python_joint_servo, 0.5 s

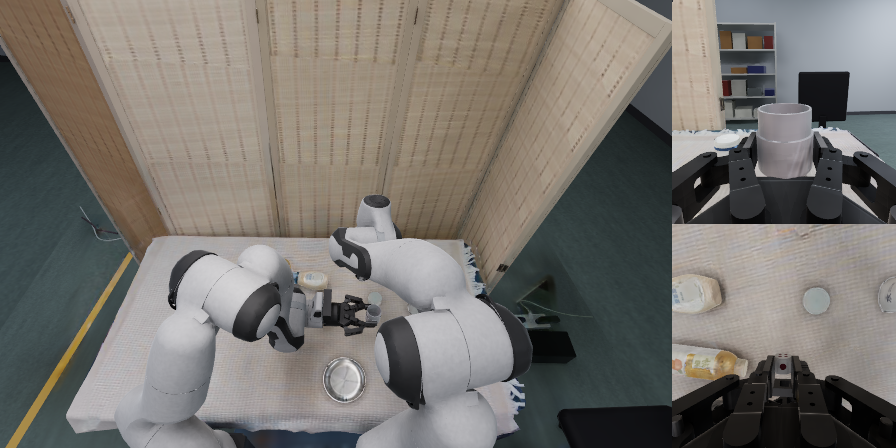R joints 17 -2 -8 -133 2 130 -24, 490 -161 224, -3 3 -100, -22 -98 -2, 15. L joints -34 29 6 -136 -119 95 121, 381 -195 155, 0 -100 0, -100 0 0, 45. Camera -125 -69 1141, 67 0 -74, 3 -100 3
right.servo_j([0.305, -0.038, -0.132, -2.320, 0.032, 2.261, -0.416])
right.gripper.move(0.015)
left.servo_j([-0.593, 0.507, 0.100, -2.373, -2.075, 1.659, 2.104])
left.gripper.move(0.045)

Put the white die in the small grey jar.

right.servo_j([0.276, -0.307, -0.129, -2.594, -0.055, 2.284, -0.410])
right.gripper.move(0.000)
left.gripper.move(0.005)
